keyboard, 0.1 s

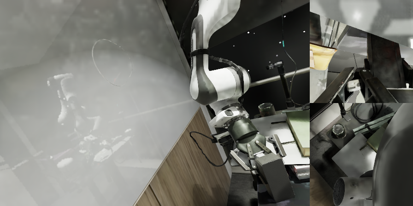R 166 381 352, -3 71 -70, 100 -2 -6, 49. Camera 445, -9 18 98, 90 43 0

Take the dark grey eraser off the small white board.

> x40
